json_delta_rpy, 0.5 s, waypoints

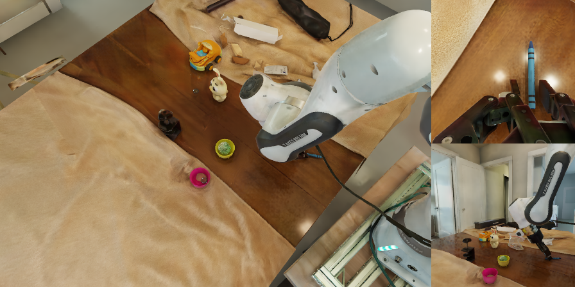R 340 9 15, -42 -36 -83, -65 76 -1, 30. Camera 186 478 896, 36 -28 -89, -65 -76 -2

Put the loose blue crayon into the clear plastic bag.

{"arm": {"position": {"x": -3.5, "y": 3.2, "z": 0.1}, "rotation": {"roll": 0.0, "pitch": 0.1, "yaw": 0.0}, "grip": 0.00}}
